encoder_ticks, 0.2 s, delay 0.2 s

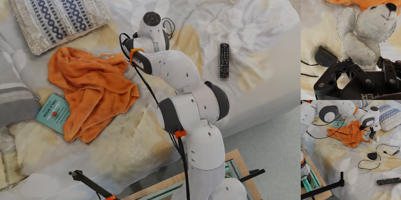R joints -8 41 5 -91 2 142 57, 740 -45 150, 17 7 -98, 88 43 18, 58. Camera 96 172 1396, 29 -12 -95, -37 -93 0
1951,2515,2100,1012,2067,3659,2695,58

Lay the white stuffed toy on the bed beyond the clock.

1900,2744,2084,1301,2091,3606,2680,17
